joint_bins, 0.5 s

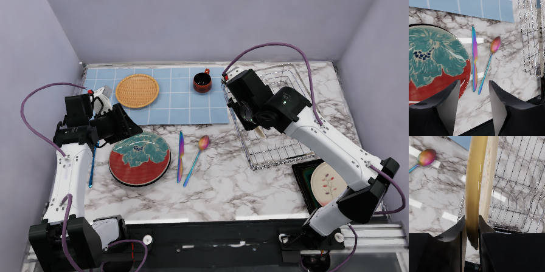R joints 46 89 98 -63 24 3, 295 -92 272, 65 12 -75, 47 -84 27, 11. L joints 8 66 57 -38 33 -17, 295 253 204, 65 -43 -63, -1 -83 56, 40. Camera -166 43 953, 50 -1 -86, -1 -100 1

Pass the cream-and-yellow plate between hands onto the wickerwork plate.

144 108 77 197 140 62 0 125 132 141 116 137 116 120
